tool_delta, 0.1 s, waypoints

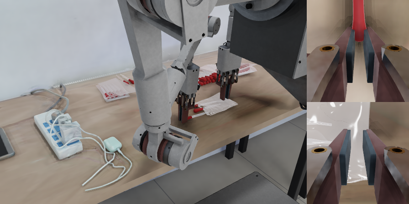R 259 540 970, -1 100 -1, 86 1 51, 12. L 94 544 830, -1 100 1, 50 1 -87, 8. Camera 569, 0 50 86, 100 1 0

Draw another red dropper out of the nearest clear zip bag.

R500500500500501500499 L487500497499502500495
